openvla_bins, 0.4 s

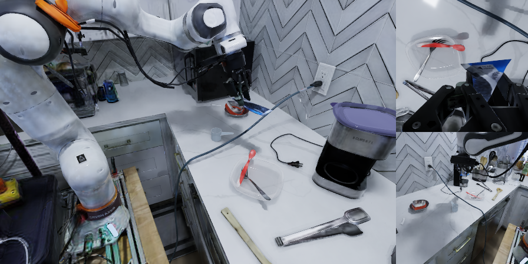R 163 -111 686, 33 88 34, 65 -48 60, 40. Camera 544, -4 -82 -56

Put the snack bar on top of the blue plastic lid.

110 69 149 122 85 89 1
